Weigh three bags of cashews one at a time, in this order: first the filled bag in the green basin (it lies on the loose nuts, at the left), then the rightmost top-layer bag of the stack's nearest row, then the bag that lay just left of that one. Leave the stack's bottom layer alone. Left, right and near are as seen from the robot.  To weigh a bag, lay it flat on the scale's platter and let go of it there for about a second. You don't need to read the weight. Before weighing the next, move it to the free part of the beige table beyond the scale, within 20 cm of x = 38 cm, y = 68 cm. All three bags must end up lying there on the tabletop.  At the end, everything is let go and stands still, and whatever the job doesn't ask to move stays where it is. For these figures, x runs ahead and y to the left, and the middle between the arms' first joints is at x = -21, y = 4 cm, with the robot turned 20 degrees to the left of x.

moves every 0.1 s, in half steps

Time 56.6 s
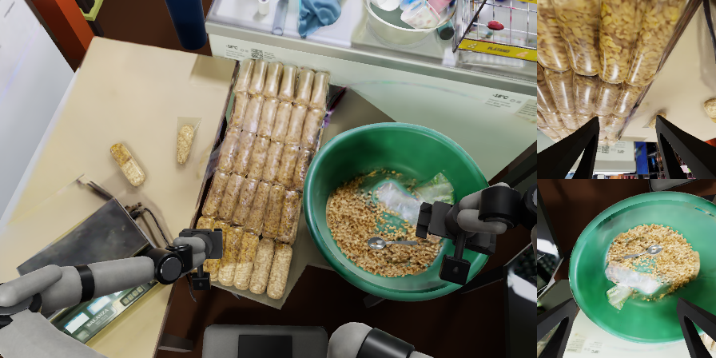C566 R587706311508600498405508530089e589644236 L459764329501587550400500501050e402660270

L547514466502512501500
L547516466502512501500
L547516463499512502500
L547514463499512502500
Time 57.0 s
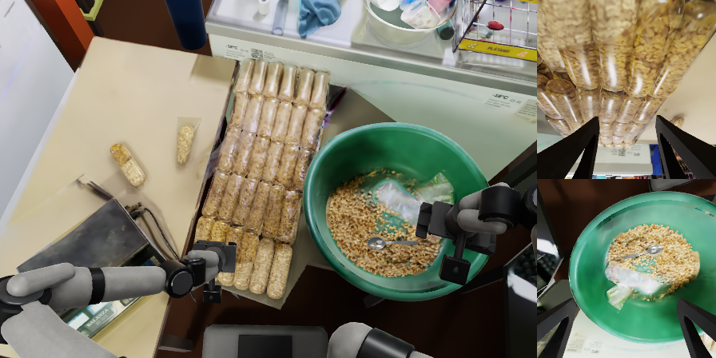C566 R587706311508600498405508530089e589644236 L468767322504587549400500509050e404662273

L547514463502514501500
L545516465502514501500
L529510478500508500500
L526512485500506500500e501526514
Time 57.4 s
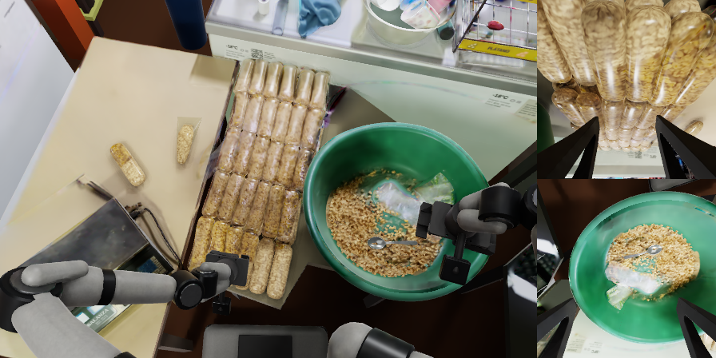C566 R587706311508600498405508530089e589644236 L475769316508587549401500516050e406665277

L524518487502506501500e501532517
L527520481
L519510490
L513510498
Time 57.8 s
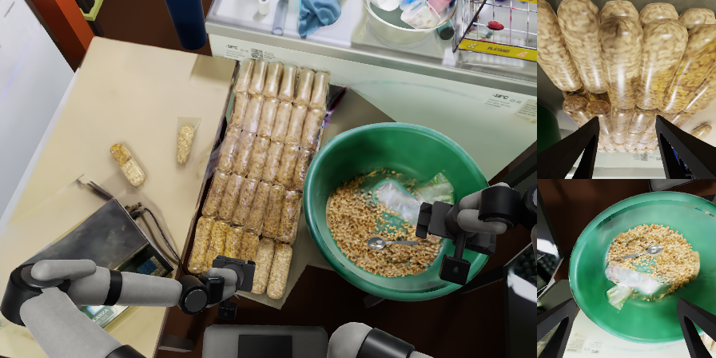C566 R587706311508600498405508530089e589644236 L479772314510587549402501518050e406670279

L508516499502502501500
L508518499
L503516503
L503514503
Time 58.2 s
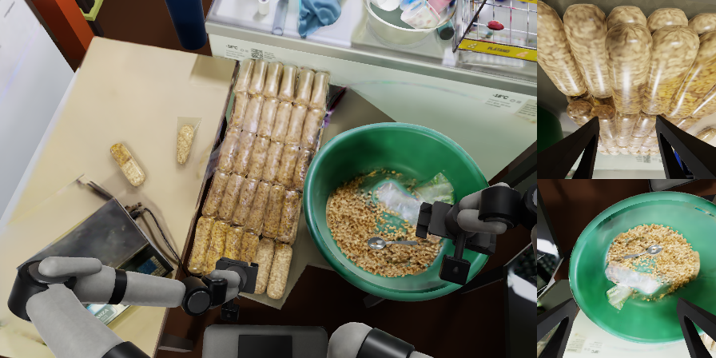C566 R587706311508600498405508530089e589644236 L480775313510587548402501519050e407672281

L503514503e497522503
L502512501e496522502
L502512501
L497508503500502503500
